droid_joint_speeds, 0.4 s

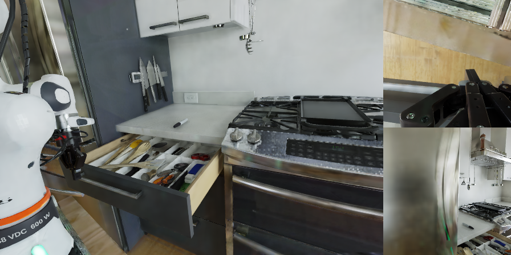R joints 36 -18 20 -172 7 142 33, 156 193 -31, -12 -20 -97, -26 95 -17, 0. Camera 13 -510 312, 69 64 -32, 66 -75 -8

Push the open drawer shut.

[-0.19, 0.44, 0.01, 0.11, -0.37, 0.31, 0.20, 1.00]
